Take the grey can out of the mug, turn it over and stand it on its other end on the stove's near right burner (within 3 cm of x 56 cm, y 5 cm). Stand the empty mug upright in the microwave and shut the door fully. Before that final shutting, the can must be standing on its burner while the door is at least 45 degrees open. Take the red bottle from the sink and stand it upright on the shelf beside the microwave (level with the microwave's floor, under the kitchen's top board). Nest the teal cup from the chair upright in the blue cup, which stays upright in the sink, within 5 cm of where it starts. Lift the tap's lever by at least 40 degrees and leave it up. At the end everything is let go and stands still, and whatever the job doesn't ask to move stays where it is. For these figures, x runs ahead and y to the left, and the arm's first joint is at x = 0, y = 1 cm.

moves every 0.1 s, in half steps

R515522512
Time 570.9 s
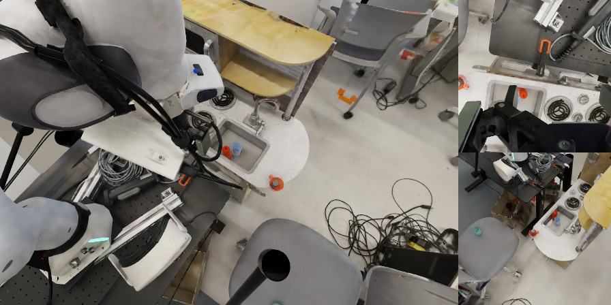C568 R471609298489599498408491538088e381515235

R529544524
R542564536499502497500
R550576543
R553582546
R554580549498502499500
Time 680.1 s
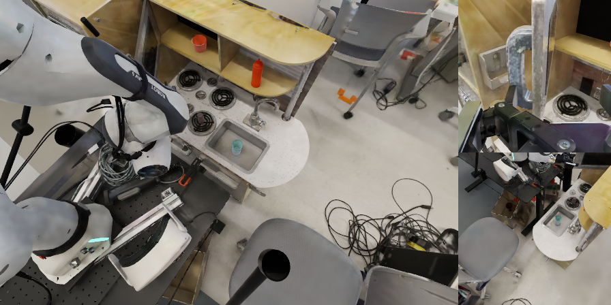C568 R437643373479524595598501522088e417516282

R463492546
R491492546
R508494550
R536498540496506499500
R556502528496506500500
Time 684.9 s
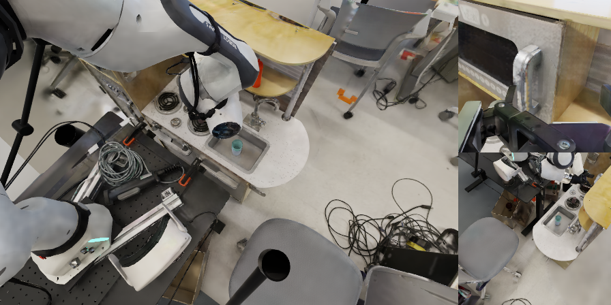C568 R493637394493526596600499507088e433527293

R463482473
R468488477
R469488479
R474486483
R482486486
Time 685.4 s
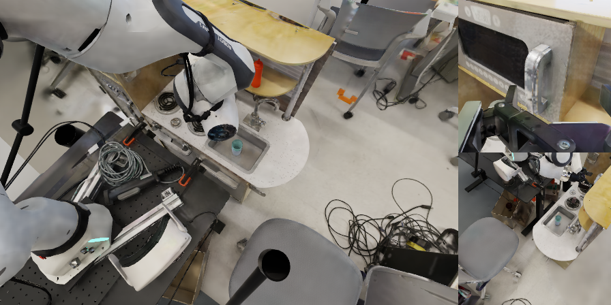C568 R489636392492527596600500508088e431525291

R488488491
R495494496
hold
R506502500
R506504502
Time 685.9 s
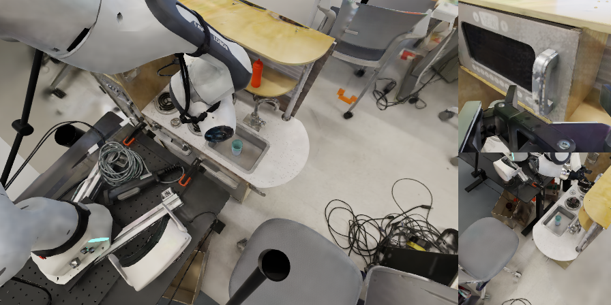C568 R488634391492526596600501509088e430524290

R506504502
R505504504
R503506503
R503506503
R503506503
R503506503
R505504504
R505502504
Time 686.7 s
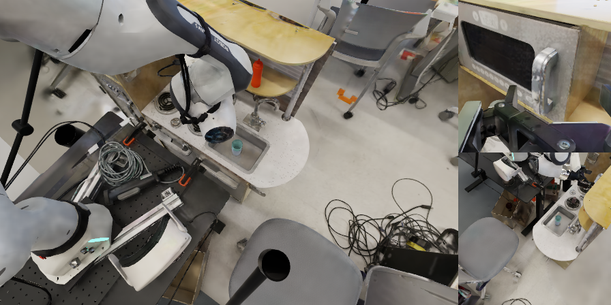C568 R488634390492526596600501508088e430524290

R505502504
R503500503
hold
hold
hold
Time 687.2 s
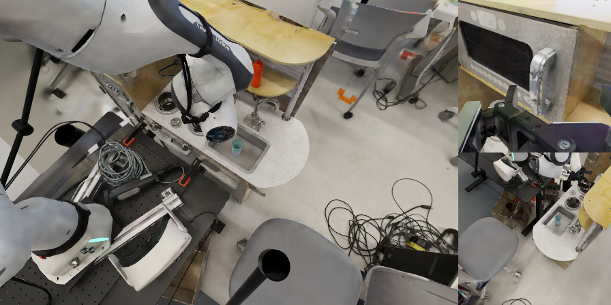C568 R488635391492526596600501509088e430524290

hold
hold
hold
hold
hold
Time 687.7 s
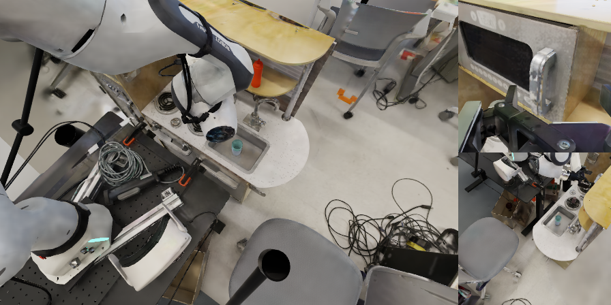C568 R488635391492526596600501509088e430524290

hold
hold
hold
hold
hold
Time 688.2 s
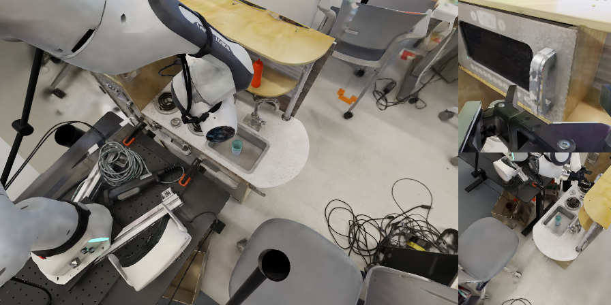C568 R488635391492526596600501509088e430524290

done
